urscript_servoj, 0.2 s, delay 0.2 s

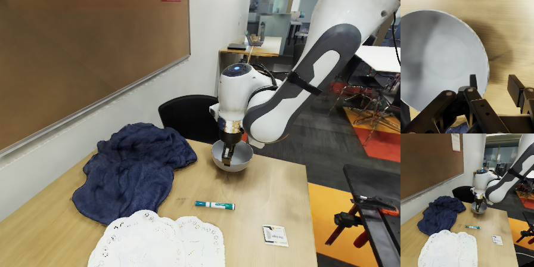R joints -12 40 -5 -114 -18 156 -1, 582 -195 98, 0 -19 -98, -1 98 -19, 42. Camera 513 346 566, 26 -79 -56, -95 -32 1
servoj([-0.2062, 0.6926, -0.0895, -1.9817, -0.3168, 2.7170, -0.0099])
rq_move(133)

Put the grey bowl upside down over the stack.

servoj([-0.2096, 0.7839, -0.1029, -1.9354, -0.3187, 2.7667, -0.0069])
